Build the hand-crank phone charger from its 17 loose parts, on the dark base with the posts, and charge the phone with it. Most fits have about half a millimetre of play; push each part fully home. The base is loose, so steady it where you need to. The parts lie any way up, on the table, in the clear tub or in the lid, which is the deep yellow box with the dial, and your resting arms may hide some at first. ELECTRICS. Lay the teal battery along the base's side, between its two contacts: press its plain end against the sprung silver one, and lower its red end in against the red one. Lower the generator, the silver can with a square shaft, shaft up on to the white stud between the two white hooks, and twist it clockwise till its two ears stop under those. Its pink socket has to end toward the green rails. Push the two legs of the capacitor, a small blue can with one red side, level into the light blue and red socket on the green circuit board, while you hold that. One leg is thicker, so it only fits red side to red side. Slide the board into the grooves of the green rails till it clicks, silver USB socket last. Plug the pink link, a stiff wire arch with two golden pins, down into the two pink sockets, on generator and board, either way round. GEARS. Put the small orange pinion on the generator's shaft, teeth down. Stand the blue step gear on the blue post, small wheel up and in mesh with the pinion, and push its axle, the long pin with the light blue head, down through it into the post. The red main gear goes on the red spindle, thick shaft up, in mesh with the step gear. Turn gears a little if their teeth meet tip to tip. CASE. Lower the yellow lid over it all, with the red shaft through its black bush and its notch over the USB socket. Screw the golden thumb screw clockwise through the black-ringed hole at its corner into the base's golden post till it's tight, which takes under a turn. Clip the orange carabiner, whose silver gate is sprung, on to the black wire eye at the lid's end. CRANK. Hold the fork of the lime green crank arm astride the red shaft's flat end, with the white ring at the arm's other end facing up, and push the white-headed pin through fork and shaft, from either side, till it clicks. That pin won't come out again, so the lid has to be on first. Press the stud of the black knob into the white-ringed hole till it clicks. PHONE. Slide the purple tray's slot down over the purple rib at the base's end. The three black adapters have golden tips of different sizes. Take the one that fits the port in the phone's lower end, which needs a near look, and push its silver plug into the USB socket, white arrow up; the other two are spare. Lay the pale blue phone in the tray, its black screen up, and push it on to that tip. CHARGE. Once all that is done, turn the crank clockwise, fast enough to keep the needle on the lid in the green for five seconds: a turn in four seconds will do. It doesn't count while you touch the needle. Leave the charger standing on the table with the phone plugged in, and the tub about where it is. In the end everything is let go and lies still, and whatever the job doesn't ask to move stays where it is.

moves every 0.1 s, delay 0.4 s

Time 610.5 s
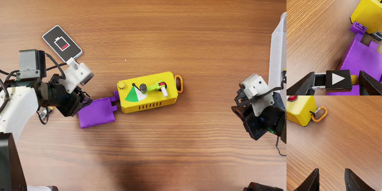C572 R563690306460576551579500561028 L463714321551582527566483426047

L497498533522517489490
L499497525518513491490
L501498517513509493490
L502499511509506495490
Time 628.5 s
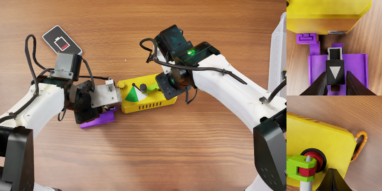C572 R524708324488598515588503547000 L476720312542590509522500402019

R515530483491501491500 L506499498
R515530483491501491500 L505499498
R515530483491501491500 L504499498
R515530483491501491500 L503499499
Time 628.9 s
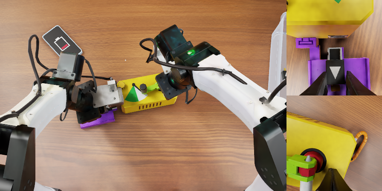C572 R524708324488598515588503547000 L477721313542590510522500402019

R515530483491501491500 L503499499
R515530483491501491500 L502499499
R515530483491501491500
R515530483491501491500
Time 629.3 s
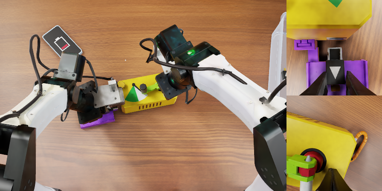C572 R524708324488598515588503547000 L478721312543590509523499403019

R515530483491501491500
R515530483491501491500 L500500501
R515530483491501491500 L501500501501500501490
R515530483491501491500 L503500502
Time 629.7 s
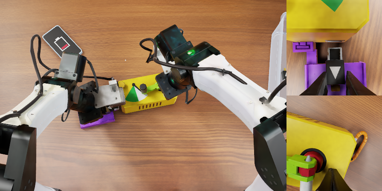C572 R524708324488598515588503547000 L479721312544589508523498403019

R515530483491501491500 L504501502502501501490
R515530483491501491500 L503501503
R515530483491501491500 L502501503
R515530483491501491500 L501501502
R515530483491501491500 L501501503
R515530483491501491500 L502501503
R515530483491501491500 L502501503
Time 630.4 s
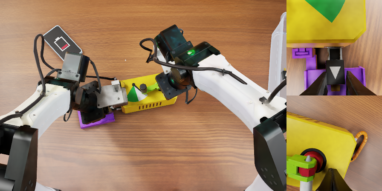C572 R524708324488598515588503547000 L481720312544589509521499402019

R515530483491501491500 L502501503
R515530483491501491500 L501501502
R515530483491501491500 L501500502
R515530483491501491500 L501500502
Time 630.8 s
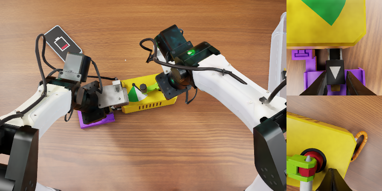C572 R524708324488598515588503547000 L481720312544589509522499402019

R515530483491501491500 L501500502
R515530483491501491500 L501500502
R515530483491501491500
R515530483491501491500
R515530483491501491500
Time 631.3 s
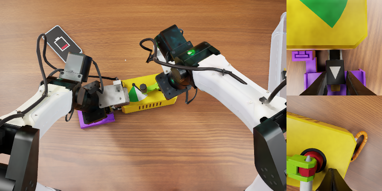C572 R524708324488598515588503547000 L481721313544590509522499402019

R515530483491501491500
R515530483491501491500 L503497506501500500490
R515530483491501491500 L506494511503500499490
R515530483491501491500 L504494510
R515530483491501491500 L504494509
R515530483491501491500 L505494509503499498490
R515530483491501491500 L507494509503500498490
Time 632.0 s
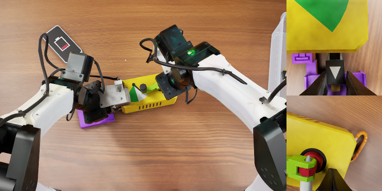C572 R524708324488598515588503547000 L482721313543590509521500402019

R515530483491501491500 L509494509503500497490
R515530483491501491500 L509495507502500497490
R515530483491501491500 L509496504502500496490
R515530483491501491500 L509496503502501496490
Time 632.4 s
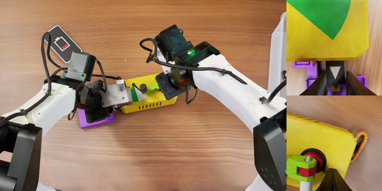C572 R524708324488598515588503547000 L483721313543590509521500402019

R515530483491501491500 L512494504502501495490
R515530483491501491500 L515492506503502494490
R515530483491501491500 L515492506503502494490
R515530483491501491500 L515493506503502494490
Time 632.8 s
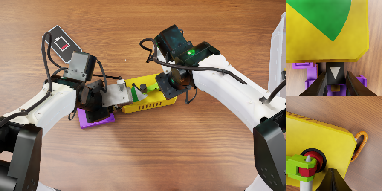C572 R524708324488598515588503547000 L483721313543590509521500402019

R515530483491501491500 L514493506503502494490
R515530483491501491500 L514493505503502494490
R515530483491501491500 L514493506503502494490
R515530483491501491500 L514493505503502494490
R515530483491501491500 L514493505503502494490
R515530483491501491500 L514493505503502494490
R515530483491501491500 L514492505503502493490
R515530483491501491500 L514492504502502493490
R515530483491501491500 L514492504502502492490
R515530483491501491500 L514492504502502491490
R515530483491501491500 L515491504502503490490
R515530483491501491500 L515491503502503489490
R515530483491501491500 L515491503502503489490
R515530483491501491500 L515491503503503490490
R515530483491501491500 L514491503503503491490
R515530483491501491500 L513491502502503491490
R515530483491501491500 L512490502502502491490
R515530483491501491500 L513490503502502491490
R515530483491501491500 L513491503502502491490
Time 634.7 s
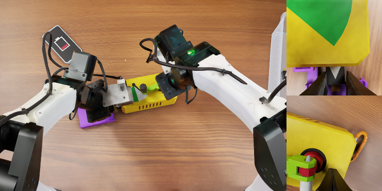C572 R524708324488598515588503547000 L484721313545589509521500402019

R515530483491501491500 L513491503502502491490
R515530483491501491500 L506496501501501496490
R515530483491501491500 L499501500500500501490
R515530483491501491500
R515530483491501491500
R515530483491501491500
R515530483490501491500
R515530483491501491500 L500500500500500500514
R514530483491501491500 L500500500500500500509
R515530483491501491500 L500500500500500500507
R515530483491501491500 L498499502
R515530483491501491500 L498499502
R515530483491501491500 L498499502
R515530483491501491500 L498499502
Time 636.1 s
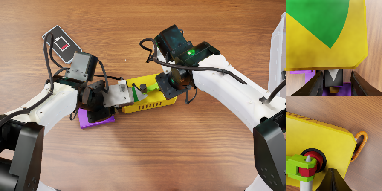C572 R524708324488598515588503547000 L485721313545589508520499402029

R515530483491501491500 L499499501
R515530483491501491500
R515530483491501491500 L494490500
R515530483491501491500 L488481500501499500500
R515530483491501491500 L484476499
R515530483491501491500 L484474500504501499500
R515530483491501491500 L491481501503502499500
R515530483491501491500 L497488501503503499500
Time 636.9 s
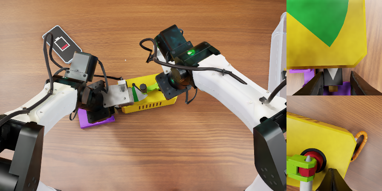C572 R524708324488598515588503547000 L484721312544589507521498402028

R514530483491501491500 L501491501503502499500
R515530483491501491500 L501492500
R515530483491501491500 L501492500
R515530483491501491500 L501493500
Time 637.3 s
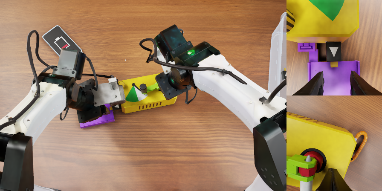C572 R524708324488598515588503547000 L479716312543590508522498403028

R515530483490501491500 L501494500
R515530483491501491500 L501496500
R514530483491501491500 L501497501
R515530483491501491500 L500498501
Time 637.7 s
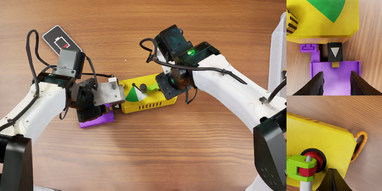C572 R524708324488598515588503547000 L479715312544590509522499402028

R515530483491501491500
R515530483491501491500
R515530483491501491500
R515530483491501491500
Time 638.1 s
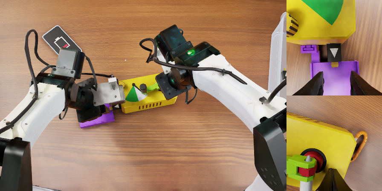C572 R524708324488598515588503547000 L479714312544589509521500402028

R515530483491501491500 L493502508498492501500
R515530483491501491500 L487503517496484501500
R515530483491501491500 L483503523494477502507
R515530483490501491500 L480506524492474502507
R515530483491501491500 L479508524491472503508
R514530483491501491500 L478509524491471503500
R515530483491501491500 L478509524491471503506
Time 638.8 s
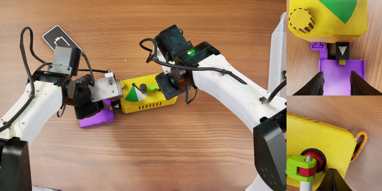C572 R524708324488598515588503547000 L477712316544589513528500404030

R515530483491501491500 L478509524491470503500
R515530483491501491500 L477509524491470504505
R515530483490501491500 L477509523491470504500
R515530483490501491500 L476510523491470504506
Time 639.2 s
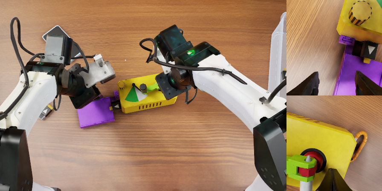C572 R524708324488598515588503547000 L472712323540590518551495414040

R514530483491501491500 L476511522490470504505
R514530483491501491500 L476511522490469503506
R515530483491501491500 L476511522491469503500
R515530483491501491500 L475510521491469504506
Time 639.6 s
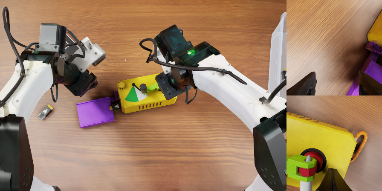C572 R524708324488598515588503547000 L466711332533591524572491432047

R515530483491501491500 L475511521491469504500
R515530483490501491500 L475511521491469504506
R515530483490501491500 L475512521491469504500
R514530483491501491500 L474512521491469504505
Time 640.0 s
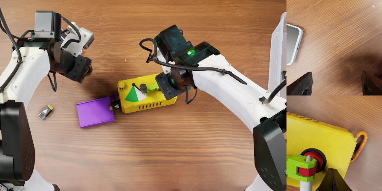C572 R524708324488598515588503547000 L460710340525593526588489455055

R514530483491501491500 L474512522491469504500
R515530483491501491500 L474512522492469504506
R515530483491501491500 L474512522492469504505
R515530483490501491500 L474512521492469504506
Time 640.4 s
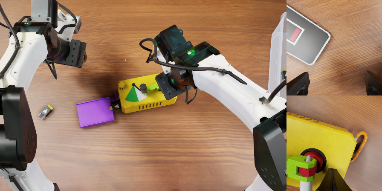C572 R524708324488598515588503547000 L454710348517595525597488481062

R514530483490501491500 L474512522492469505500
R514530483491501491500 L474512522492469505506
R514530483491501491500 L474513522493469505500
R515530483490501491500 L474514522493469505506
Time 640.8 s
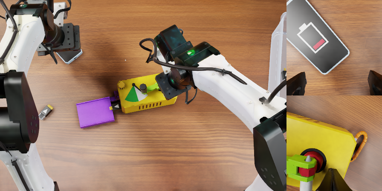C572 R524708324489598515588503547000 L448709356510597523599487509070

R515530483490501491500 L474514521493469505500
R514530483491501491500 L480515514494476505500
R514530483491501491500 L482516512495478505500
R515530483490501491500 L483517510494480505500
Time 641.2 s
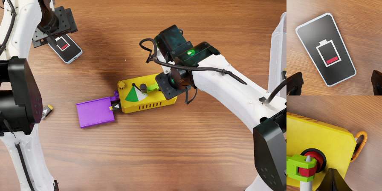C572 R524708324489598515588503547000 L442708364503598518593490536077

R515530483490501491500 L483518511495481505500
R514530483491501491500 L485520507495485505500
R514530483491501491500 L488522503496489505500
R515530483490501491500 L490523502497493505500
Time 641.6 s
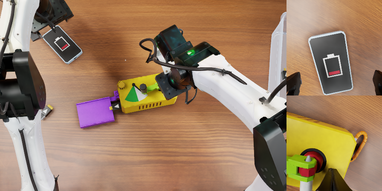C572 R524708324489598515588503547000 L438708370499599514582493556080

R515530483490501491500 L491524501497495504500
R514530483490501491500 L491527502497497504500
R514530483491501491500 L491529501497497504500
R514530483491501492500 L491529500496497504500
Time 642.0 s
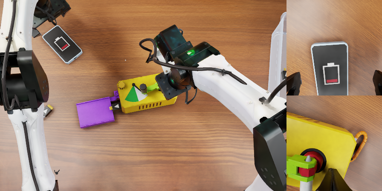C572 R524708324489598515588503547000 L436709372497599512575495565080

R515530483490501491500 L492528496495497504500
R515530483490501491500 L493527495494497504500
R514530483490501492500 L493525495495497504500
R514530483490501491500 L493525495495498504500
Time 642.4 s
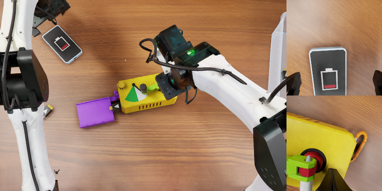C572 R524708324489598515588503547000 L435710374496599514575493566080

R515530483490501491500 L493524494495497504500
R514530483491501491500 L494524494494497504500
R514530483490501491500 L494520495495498503500
R514530483490501492500 L496514497497499502500
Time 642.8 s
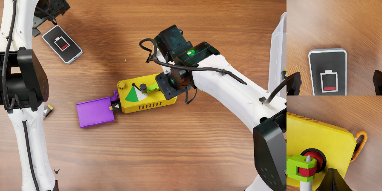C572 R524708324489598515588503547000 L435710375496599514575493566080

R514530483491501492500 L498504499
R514530483490501491500
R515530483490501491500
R514530483491501492500
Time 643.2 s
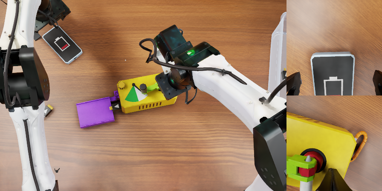C572 R524708324489598515588503547000 L434716373494599510574498568080

R514530483490501491500
R515530483490501491500 L500505501
R514530483491501491500 L500510501
R515530483490501491500 L501513499
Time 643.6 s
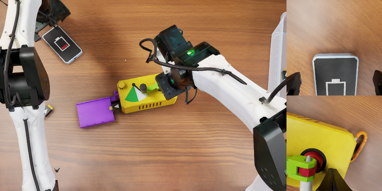C572 R524708324489598515588503547000 L433717373493599509573499568080

R515530483490501491500 L501511499
R514530483491501492500 L501506499
R514530483490501492500 L500506500
R515530483490501491500 L500508500
R515530483490501491500 L500510499
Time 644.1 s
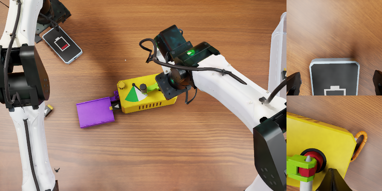C572 R524708324489598515588503547000 L433720374493599510573499568080

R514530483490501491500 L500511499
R514530483491501492500 L500510499
R514530483491501492500 L500508499
R515530483490501491500 L500507498
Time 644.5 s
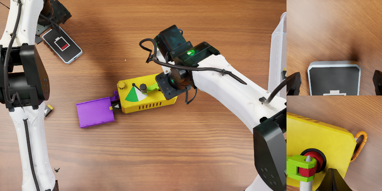C572 R524708324489598515588503547000 L433721374492599510573498568080

R515530482490501491500 L501507498
R514530483490501492500 L501506499
R514530483490501492500 L501505499
R515530483490501491500 L501504499
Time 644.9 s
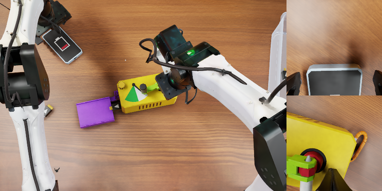C572 R524708324489598515588503547000 L433723374492599511573498568080

R514530483490501491500
R514530483491501492500
R514530483490501492500
R515530483490501491500 L501499500500500499460
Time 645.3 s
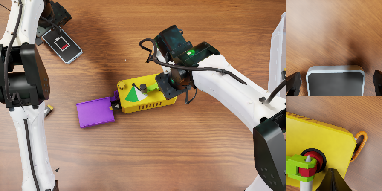C572 R524708324489598515588503547000 L433724374493599510573499568080

R514530483490501491500 L501499500500500499460
R514530483490501491500 L501499500500500499460
R514530483491501492500 L501499500500500499460
R514530483491501492500 L500499500500500499460
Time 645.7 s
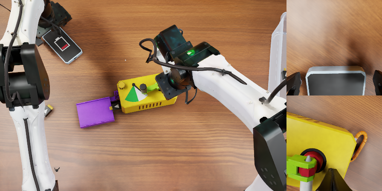C572 R524708324489598515588503547000 L433724374493599509573499568072

R515530483490501491500
R515530482490501491500
R514530483491501492500
R514530483490501492500
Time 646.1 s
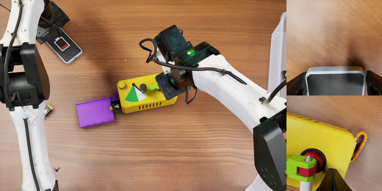C572 R524708324489598515588503547000 L433724374493599509573499568063

R515530483490501491500
R515530483490501491500
R514530483490501492500
R514530483491501492500
R515530483490501491500 L501499501
R515530483490501491500 L501499501
R514530483490501492500
R514530483491501492500
R514530483490501491500
R515530483490501491500
R514530483491501492500
R514530483491501492500
R515530483490501491500 L504491495
R515530482490501491500 L508483489499500501490
R514530483490501491500 L509477476499495501490
R514530483490501492500 L510469467501490501490
R514530483491501492500 L511463465503486500490
R514530483490501491500 L510458470506483501490
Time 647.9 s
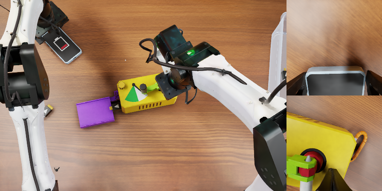C572 R524708324489598515588503547000 L432724374493599509573499569063

R515530483490501491500 L506466482506487501490
R514530483490501492500 L503477492505491502490
R514530483490501492500 L501487498504495502490
R514530483490501491500 L501491498503497502490
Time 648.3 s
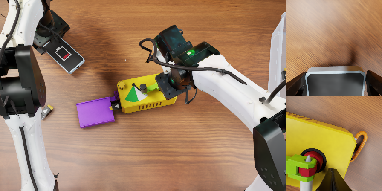C572 R524708324489598515588503547000 L435720362494600503568502574063

R514530483490501491500 L501490499503498502490
R515530483491501492500 L501489499503498502490
R514530483491501492500 L500489500503498502490
R515530483490501491500 L499490501503499502490
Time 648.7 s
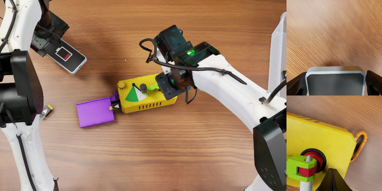C572 R524708324489598515588503547000 L436715359494600505562500579063

R515530482490501491500 L499494501
R514530483490501492500
R515530483490501491500
R515530483490501491500
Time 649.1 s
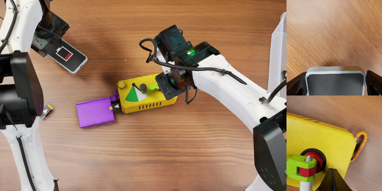C572 R524708324489598515588503547000 L436714359492599507560499580063

R514530483490501492500
R514530483491501492500
R515530483490501491500 L504502485499493499490
R515530483490501491500 L508503470499486499490
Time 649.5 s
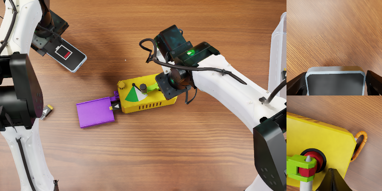C572 R524708324489598515588503547000 L436712359491599508560499580063

R514530483491501492500 L507500473500487499490
R514530483491501492500 L508496473501484500490
R515530483490501491500 L508498470502481500490
R515530482490501491500 L506500473500484500490
R514530483490501492500 L507500472500482500490
R514530483490501492500 L507501468501480500490
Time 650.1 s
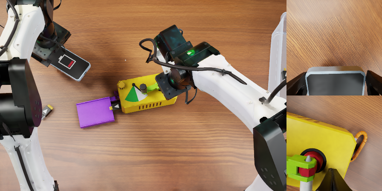C572 R524708324489598515588503547000 L439714351491599506552500585063

R514530483490501491500 L506501473500483500490
R515530483490501491500 L507499473501482500490
R515530483490501492500 L508501469500480500490
R514530483491501492500 L507502472500483499490
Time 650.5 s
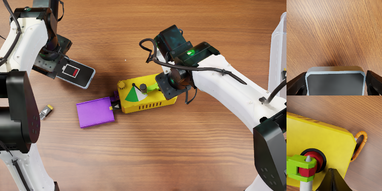C572 R524708324489598515588503547000 L441714340490599504538500593063

R514530483490501491500 L507501472500482499490
R515530483490501491500 L508502468500480500490
R514530483491501492500 L507502473500483500490
R514530483490501492500 L508502472500482500490
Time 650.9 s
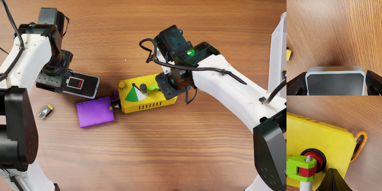C572 R524708324489598515588503547000 L444714330489599503521500598063

R515530483490501491500 L508503470500481499490
R514530483490501491500 L507503473499483499490
R514530483490501492500 L507503477500483499490
R514530483491501492500 L507505478499484499490
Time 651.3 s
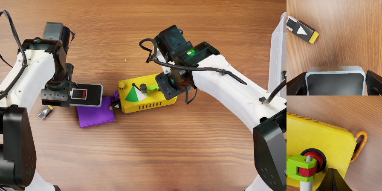C572 R524708324489598515588503547000 L447713320489599501505499600063

R514530483490501491500 L507505478499486499490
R515530483490501491500 L506505482499487499490
R514530483491501492500 L504504489499491499490
R515530483490501491500 L503507494499494499490
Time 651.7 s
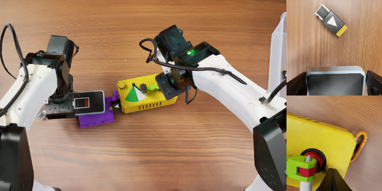C572 R524708324489598515588503547000 L449714311488599500489499599063

R515530483490501491500 L502510497499497499490
R514530483491501491500 L502511497
R514530483490501492500 L502512496
R515530483490501492500 L502513496497499499490
